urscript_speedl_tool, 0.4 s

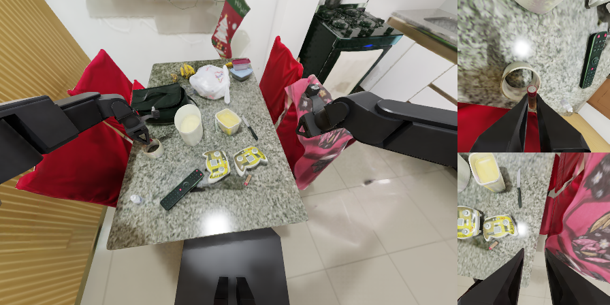R 249 377 315, -13 91 39, 95 -1 32, 34. L -347 502 356, 17 96 -22, 61 -28 -74, 13. Base. Camera 594, 0 86 52, 100 0 0

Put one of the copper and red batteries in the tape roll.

speedl(in_tool([0.000, 0.000, 0.000, 0.00, 0.00, 0.00]), a=5) # right
rq_move(164) # right
speedl(in_tool([0.009, -0.013, 0.013, 0.02, 0.02, 0.00]), a=5) # left
rq_move(255) # left
set_base([0.000, 0.000, 0.000])
